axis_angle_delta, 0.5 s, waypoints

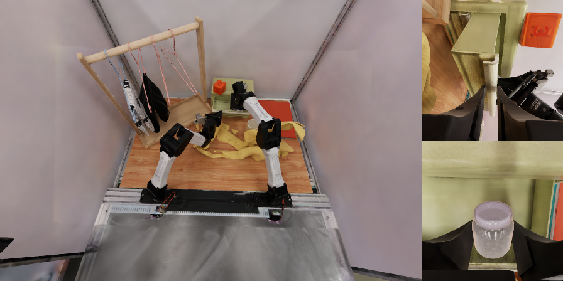R 563 -139 116, 64 -5 -77, -6 -100 2, 56. L 504 -18 127, 99 -13 -10, 9 -3 100, 17. Camera -195 11 954, 51 2 -86, 3 -100 -1

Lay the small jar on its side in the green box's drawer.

right position: 0.1 0.2 1.0; rotation: 0.38 -0.90 0.19 1.1; gripper: 1.5
left position: 0.0 0.0 0.0; gripper: 0.0
